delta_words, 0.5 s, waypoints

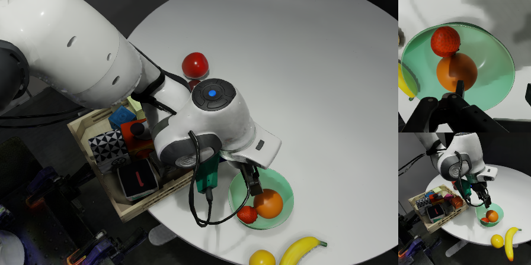R 124 880 377, 29 96 0, -19 6 98, 77. Camera 986, 0 87 49, 100 0 0

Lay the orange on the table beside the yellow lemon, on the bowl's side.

R right 18 down 2 near 44 tipaway 3 cw 9 tipright 1 close 1
